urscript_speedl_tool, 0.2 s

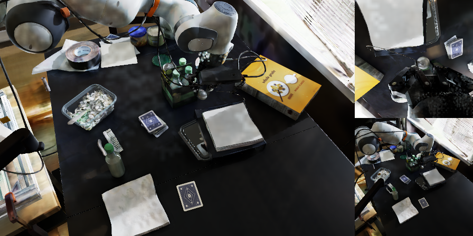R 87 737 688, -13 99 1, -97 -12 -19, 41. Camera 844, 0 79 61, 100 1 0

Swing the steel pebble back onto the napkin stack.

speedl(in_tool([0.000, 0.000, 0.000, -0.01, -0.03, -0.01]), a=5)
rq_move(253)
